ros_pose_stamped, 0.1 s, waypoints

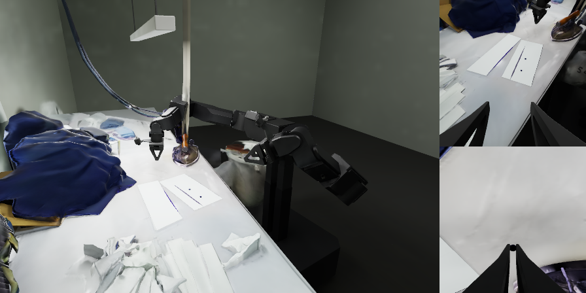R 639 -221 67, 6 -2 -100, -41 -91 -1, 7. L 522 365 251, 38 -77 -51, -90 -44 0, 50. Base. Camera 1052 998 585, -51 -79 -34, -84 54 0
right_pose: {position: {x: 0.6386, y: -0.2206, z: 0.0672}, orientation: {x: 0.978, y: -0.208, z: 0.032, w: 0.002}}
right_gripper: {position: 0.0068}
left_pose: {position: {x: 0.5217, y: 0.3647, z: 0.2513}, orientation: {x: 0.737, y: -0.460, z: 0.421, w: 0.262}}
left_gripper: {position: 0.0495}
base: {forward: 0.0000, left: 0.0000, turn_left: 0.000}

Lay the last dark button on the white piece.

right_pose: {position: {x: 0.6353, y: -0.1910, z: 0.0679}, orientation: {x: 0.989, y: -0.144, z: 0.041, w: 0.000}}
right_gripper: {position: 0.0000}
left_pose: {position: {x: 0.5221, y: 0.3643, z: 0.2503}, orientation: {x: 0.739, y: -0.458, z: 0.421, w: 0.259}}
left_gripper: {position: 0.0503}
